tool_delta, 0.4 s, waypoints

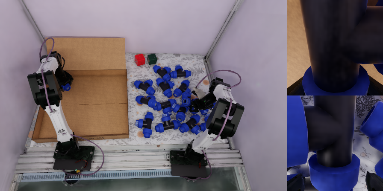R 379 915 446, -23 97 2, 91 21 37, 69. L -416 939 579, -2 100 -3, 58 3 81, 55. Camera 989, 6 87 50, 100 -7 0

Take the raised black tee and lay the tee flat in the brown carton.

R502497519501500501499 L503503520500500501485
